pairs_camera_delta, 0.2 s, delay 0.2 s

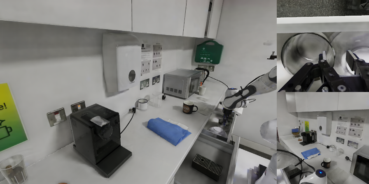R 795 291 1232, 4 93 36, -63 30 -71, 41. Camera 594, 0 -94 -35

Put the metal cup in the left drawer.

position x=-1 y=+22 z=+14 rotation rx=+1.5 ry=-0.2 rz=+0.4 grip=-4
